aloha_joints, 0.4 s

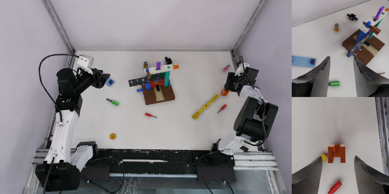R joints -23 93 56 -7 -11 -11, 393 -445 105, 72 -10 -68, -13 -99 1, 52. L joints 4 54 50 -7 37 1, 319 232 319, 82 -55 -14, -54 -84 11, 35. Camera -185 27 990, 49 1 -87, 1 -100 -1
[0.071, 0.946, 0.873, -0.129, 0.652, 0.016, 0.41, -0.406, 1.631, 0.973, -0.119, -0.195, -0.185, 0.60]

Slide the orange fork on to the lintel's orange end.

[0.071, 0.946, 0.873, -0.129, 0.652, 0.016, 0.41, -0.388, 1.705, 0.951, -0.032, -0.167, -0.174, 0.60]
